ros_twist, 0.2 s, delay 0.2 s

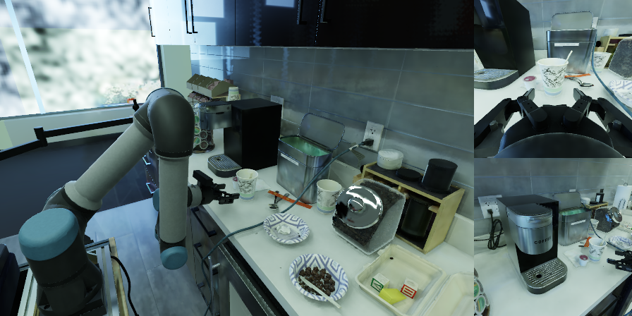R 556 125 68, 95 15 -26, 16 -99 0, 85. Camera 154 -648 599, 45 80 -41, 87 -49 0

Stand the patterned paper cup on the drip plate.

twist: {linear: {x: 0.097, y: 0.008, z: -0.025}, angular: {x: 0.00, y: 0.00, z: 0.27}}
gripper: {position: 0.085}
